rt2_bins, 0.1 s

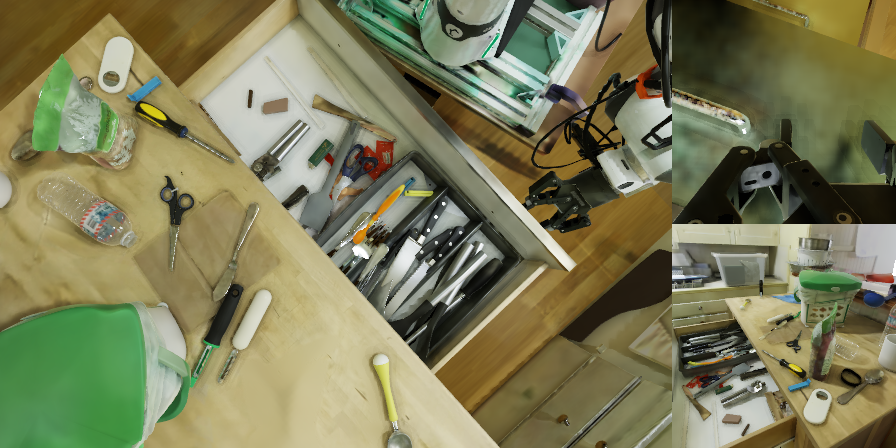R 245 342 -130, 72 -34 -60, 18 93 -31, 57. Camera 495 23 771, -3 -2 -100, -53 85 0

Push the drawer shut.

0 132 127 128 128 128 128 209
